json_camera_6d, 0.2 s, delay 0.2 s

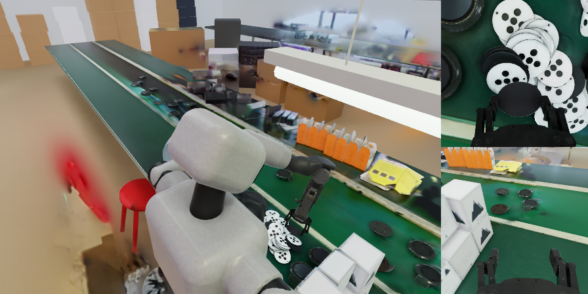R 436 446 502, 54 -17 83, 83 30 -47, 72. L 300 332 1035, -29 89 34, -82 -42 40, 61. Camera 868, 0 -85 -52
{"right": {"position": [0.436, 0.446, 0.502], "rotation": [0.166, -0.938, -0.305, 0.828, 0.301, -0.473], "gripper": 0.072}, "left": {"position": [0.300, 0.332, 1.035], "rotation": [-0.499, 0.162, -0.851, -0.816, -0.418, 0.399], "gripper": 0.061}}

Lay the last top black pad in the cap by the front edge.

{"right": {"position": [0.436, 0.446, 0.502], "rotation": [0.166, -0.938, -0.305, 0.828, 0.301, -0.473], "gripper": 0.072}, "left": {"position": [0.286, 0.338, 1.000], "rotation": [-0.547, 0.207, -0.811, -0.805, -0.397, 0.441], "gripper": 0.056}}
